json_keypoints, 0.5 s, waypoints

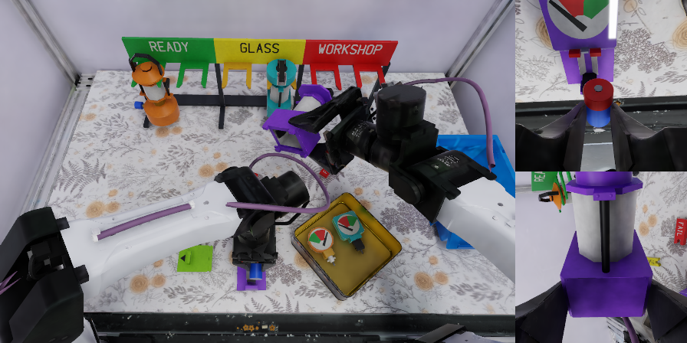R 363 -78 245, 71 53 -46, -24 -43 -87, 68. L 169 8 79, 4 -5 -100, -2 -100 5, 25. Camera 14 7 708, 50 0 -87, 1 -100 1
{"right": {"points": [277.0, -141.4, 300.2, 373.3, -59.2, 283.4, 351.9, -96.9, 206.8]}, "left": {"points": [163.5, 13.9, 198.9, 168.4, -14.5, 80.3, 169.1, 30.6, 78.1]}}

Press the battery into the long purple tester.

{"right": {"points": [276.7, -141.9, 299.8, 368.6, -68.5, 266.2, 357.3, -88.9, 224.6]}, "left": {"points": [165.7, 19.3, 191.2, 165.9, 8.5, 71.3, 165.7, 28.5, 71.2]}}
